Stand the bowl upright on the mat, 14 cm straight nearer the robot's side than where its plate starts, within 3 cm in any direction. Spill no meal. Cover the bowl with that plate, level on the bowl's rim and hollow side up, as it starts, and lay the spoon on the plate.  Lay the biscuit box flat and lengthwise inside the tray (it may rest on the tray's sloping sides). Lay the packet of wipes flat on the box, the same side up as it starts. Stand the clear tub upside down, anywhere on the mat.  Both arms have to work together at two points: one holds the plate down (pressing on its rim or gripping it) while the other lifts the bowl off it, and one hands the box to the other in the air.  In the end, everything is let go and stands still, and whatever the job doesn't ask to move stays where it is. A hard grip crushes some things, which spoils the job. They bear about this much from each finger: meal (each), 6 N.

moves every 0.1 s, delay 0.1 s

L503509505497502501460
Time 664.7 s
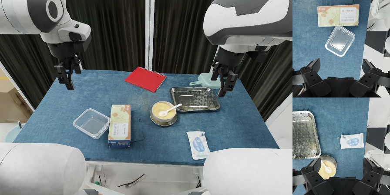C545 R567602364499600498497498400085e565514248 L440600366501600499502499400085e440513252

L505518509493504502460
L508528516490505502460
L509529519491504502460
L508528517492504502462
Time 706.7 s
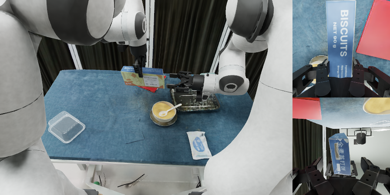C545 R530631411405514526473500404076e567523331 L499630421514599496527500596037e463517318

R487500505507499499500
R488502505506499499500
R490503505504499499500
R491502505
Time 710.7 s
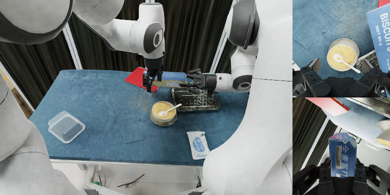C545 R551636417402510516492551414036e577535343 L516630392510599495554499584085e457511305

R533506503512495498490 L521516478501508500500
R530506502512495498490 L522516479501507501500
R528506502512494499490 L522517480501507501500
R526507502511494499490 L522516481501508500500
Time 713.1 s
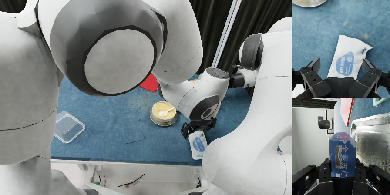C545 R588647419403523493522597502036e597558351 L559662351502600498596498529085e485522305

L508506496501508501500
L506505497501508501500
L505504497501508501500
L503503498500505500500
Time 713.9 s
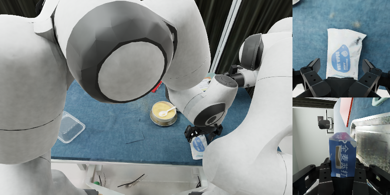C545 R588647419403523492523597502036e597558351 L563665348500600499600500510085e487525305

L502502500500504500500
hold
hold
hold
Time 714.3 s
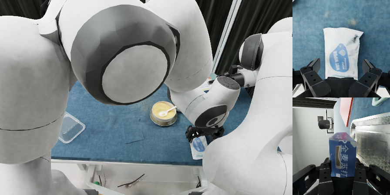C545 R588647419403523492523597502036e597558351 L564665347500600499600500505085e488525305

hold
hold
hold
hold
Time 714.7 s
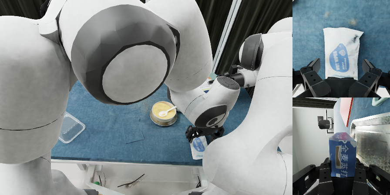C545 R588647419403523492523597502036e597558351 L564666347500600499600500505085e488525305

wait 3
R501506500 L500504500
R502513500 L500508500
R502516500 L500510501
R502514500 L500509501
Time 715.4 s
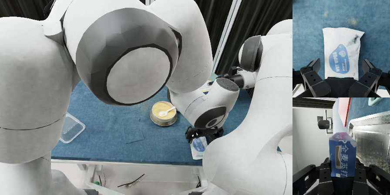C545 R588650419403523492523597501036e597560352 L564668348500600499600500505085e489526306

R501510501 L500507501
R500509501 L501507500
R500508500500500495515 L501507500
R501507500500500490515 L501506500
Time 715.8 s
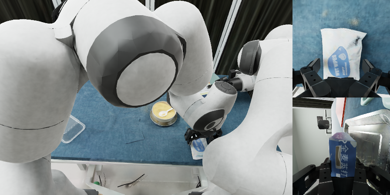C545 R588655420403523493523597501036e597562353 L564671348500600500600500505085e491528307

R501504500501500486530 L500505500
R497502499501500488525 L500505500
R497501498501500489532 L500503499500501500460
R499502498502500488523 L500501500500501500460
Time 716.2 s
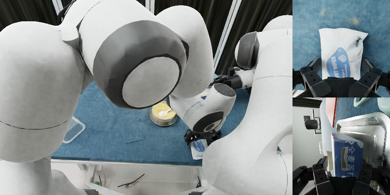C545 R589656420408539493539592501062e593556352 L564673348500600500600500504083e492529307

R499503498502500488519 L500499500500500500460
R500505498501500488510 L500501500500500500460
R504507498501500488500 L500490500500500500460
R506506498501500488500 L500478500500500500460
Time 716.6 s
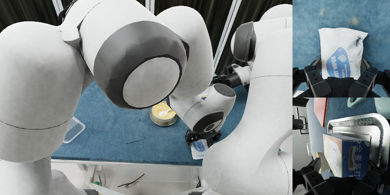C545 R589658420416554493554584503085e586549350 L564673348500600500600500504075e492529307

R504504498501500488500 L499469499
R503504498501500488500 L497468499
R507501499500500493500 L497484499
R511497499 L498496500
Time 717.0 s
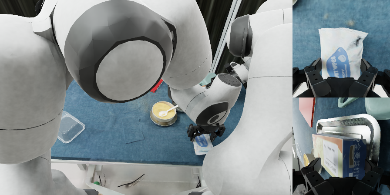C545 R591660420426567494567574504085e582544349 L565661348501600499600499504075e487524305

R516494500 L498502500
R515493500
R511488501
R511484500
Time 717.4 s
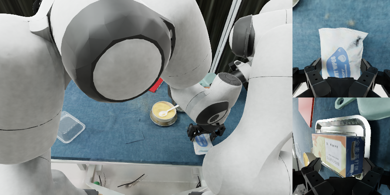C545 R596657420426567494567574504085e584544348 L565662348500600499600500504075e487524305

R512483500
R509488499
R505493499
R503494499
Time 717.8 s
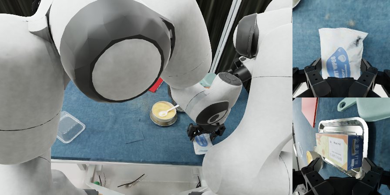C545 R600652421426567494567574504085e585543347 L564662348500600500600500504075e487524304

R504492500
R505491499
R505493499
R504494499
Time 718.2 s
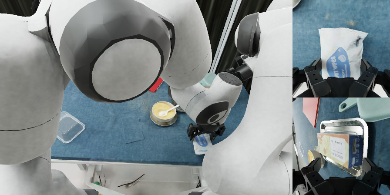C545 R602649421426567494567574504085e586542347 L564662348500600500600500504075e487524304

R504494499
R502496499
R501498499
hold
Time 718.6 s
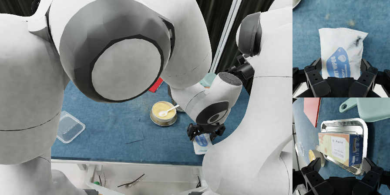C545 R603647421426567494567574504085e586542346 L564662348500600500600500504075e486524304

hold
R500499490502497497460 L501499510500504500490
R500498480503495495460 L502497520500509500490
R498497471503494494460 L503495532500512500490
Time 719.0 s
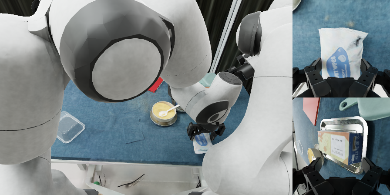C545 R603647419428568492568573506078e585540345 L564661350500600500600500500075e487524305

R498497468503493494460 L504496535500512500490
R500499468503493494460 L506496533499512500490
R499498469503493494465 L506496533499512500490
R499497470504493494474 L506495534499512500490
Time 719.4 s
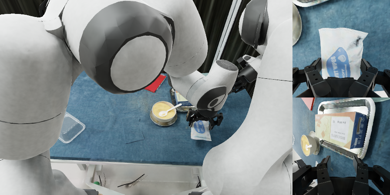C545 R602646405435575487573566517038e580530337 L566659365500600500598500480075e487527311

R499498472504493494483 L505495534500512500490
R499498475503494494492 L506496533499512500490
R500499477503494494500 L506496533499512500490
R500499479503493494500 L506497534499512500490
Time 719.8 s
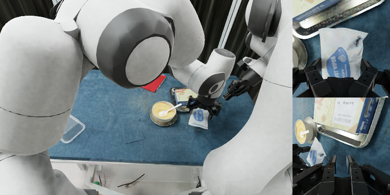C545 R602645395442580485576560526020e578523330 L567656378500600500594500465075e488530317

R500499479503493494500 L505497534500512500490
R500499481503493494500 L506498532499512500490
R500499483504493494500 L506498531499512500490
R499499484504493494500 L505499529499512500490
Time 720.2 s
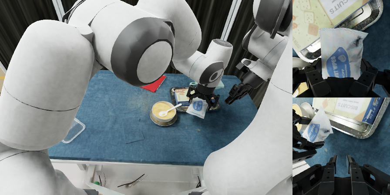C545 R602644387451585483577552537020e576518322 L569655391499600500586501449075e489536323

R500499485503493494500 L505499527500513499490
R500499486503493494500 L505500523499513499490
R500499487503493494500 L504500523499512500490
R500499488504493494500 L503501521499512500490
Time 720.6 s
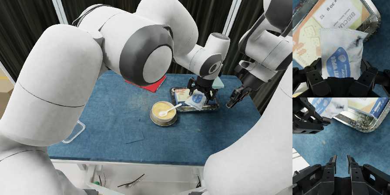C545 R602644381461590482577543548020e574513314 L570654403499600500574500432075e490542329

R500499489503493494500 L505502519500512499490
R501500490503494494500 L504503516499512499490
R500500491503494494500 L503503516499512500490
R500499491504493494500 L503503516499512500490
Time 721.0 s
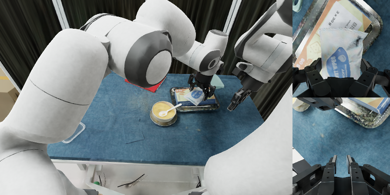C545 R602644378470594482575535556020e574511308 L571655410499600500562500422075e491547333

R500499491503493494500 L503503515500512500490
R500500492503493494500 L503504512499512499490
R500500494503493494500 L503504511499512499490
R499500495503494494500 L502505510499513499490
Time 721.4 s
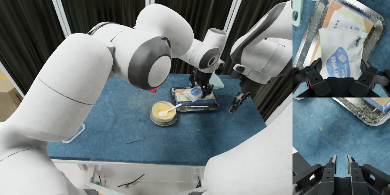C545 R602643375479596483571527565020e574509301 L572656415499600500547500412075e491552337

R500499494503495495500 L502506510500513500490
R500500496502497497500 L503507507500512500490
L503506506499511499490
L502504504499507499490
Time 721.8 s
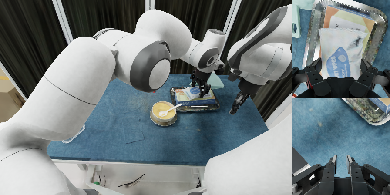C545 R602643373486598485568521570020e574508296 L573658418499600500530501405075e492557339

L500504504499507499490
L501506503500511500490
L502507501499512499490
L501507502499510499490
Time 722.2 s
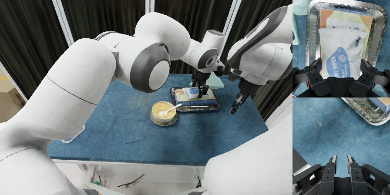C545 R602643373486598485568521570020e574508296 L573660419499600500517500401075e491559340

L501504502499505499514
L501502501500502499510
L502502500500501500510
L501501500500500500505
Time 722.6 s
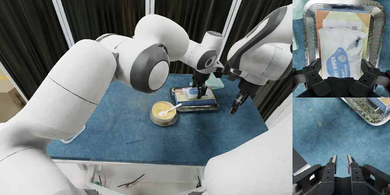C545 R602643373486598485568520570020e574508296 L573661420499600500510500401082e491560341

hold
hold
hold
hold
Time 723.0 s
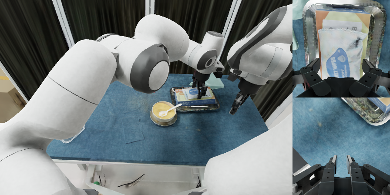C545 R602643373486598485568520570020e574508296 L573661420499600500510500401085e491560341

hold
hold
L498489499
L496477498
L484472493498497498460
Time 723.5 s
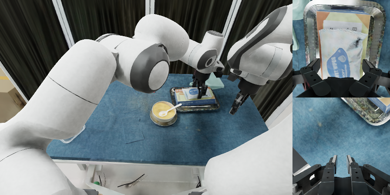C545 R602643373486598485568520570020e574508296 L573659420499600500510500401085e490558341

L474477489496493497460
R490500504 L465491487496491496460
R481500508 L467497487497490495460
R470499512 L469499484496490495460
